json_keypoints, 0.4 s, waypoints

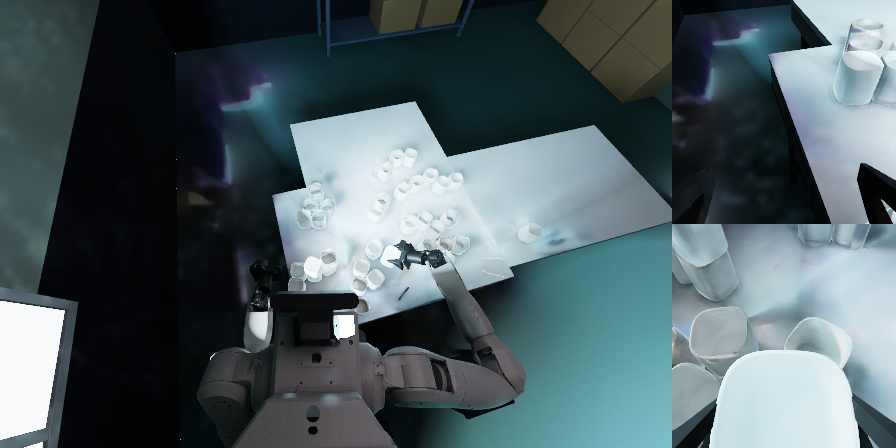R 465 -314 175, 33 74 -59, 90 -43 -2, 71. L 437 258 176, 93 2 -37, 2 -100 -2, 89. Camera 57 -33 1348, 43 -2 -90, -1 -100 1
{"right": {"points": [425.4, -402.4, 245.6, 424.5, -294.8, 175.8, 506.2, -333.6, 173.6]}, "left": {"points": [325.7, 256.0, 220.5, 438.1, 204.0, 175.4, 436.5, 312.9, 177.2]}}

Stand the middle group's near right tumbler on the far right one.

{"right": {"points": [465.8, -368.7, 251.1, 471.2, -262.8, 181.4, 545.0, -298.9, 180.8]}}
